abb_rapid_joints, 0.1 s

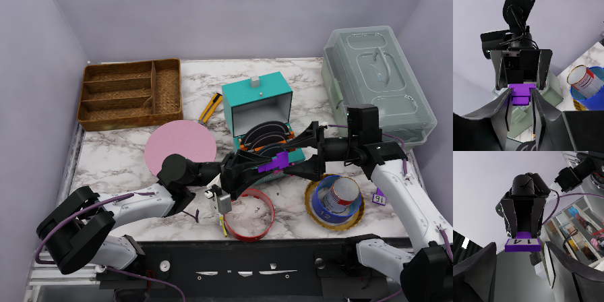R joints 8 64 51 -33 -68 80, 199 -104 278, 11 96 -27, -59 -15 -80, 57. L joints -49 80 31 72 48 37, 168 -49 287, -15 -95 26, -61 -12 -79, 20. Camera -156 38 956, 48 0 -88, -1 -100 -1
T_ROB_R: MoveAbsJ [8.5,63.8,50.5,-32.9,-68.1,79.8], vmax, fine, tool0;
T_ROB_R: g_MoveTo 56.6;
T_ROB_L: MoveAbsJ [-48.9,79.6,31.2,72.0,48.1,36.8], vmax, fine, tool0;
T_ROB_L: g_MoveTo 19.7;

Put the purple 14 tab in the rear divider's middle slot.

T_ROB_R: MoveAbsJ [8.5,63.8,49.9,-32.9,-68.1,79.9], vmax, fine, tool0;
T_ROB_R: g_MoveTo 57.3;
T_ROB_L: MoveAbsJ [-48.9,79.6,31.2,72.1,48.1,36.8], vmax, fine, tool0;
T_ROB_L: g_MoveTo 0.2;
